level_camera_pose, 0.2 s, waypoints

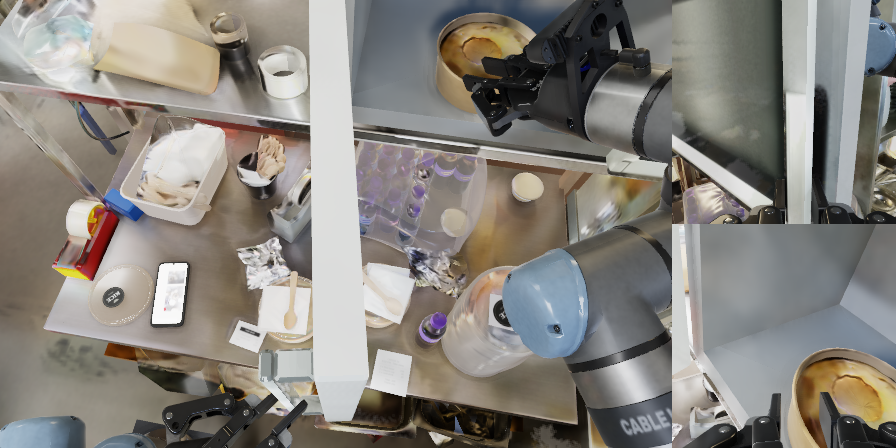R 175 415 411, -45 53 72, 74 -22 63, 30. L -44 445 45, 70 18 69, 70 0 -71, 20. Camera 1040, 0 89 45, 100 0 0
R544604353455553572574478563030 L489611261570518569570500429020

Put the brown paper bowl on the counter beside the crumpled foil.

R540607359455553572574478563029 L489611261570518569570500428000
